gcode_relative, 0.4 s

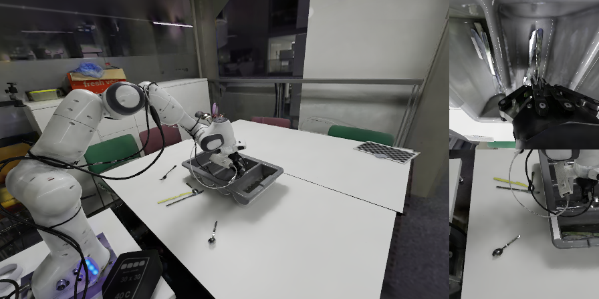R 725 -71 73, 25 -3 -97, 2 100 -2, 8. Camera 51 -684 650, 63 65 -42, 69 -72 -7

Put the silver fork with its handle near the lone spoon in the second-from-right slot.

G91 G1 X-0.8 Y0.2 Z-3.7 A0.0 B0.0 C0.0 S0.0
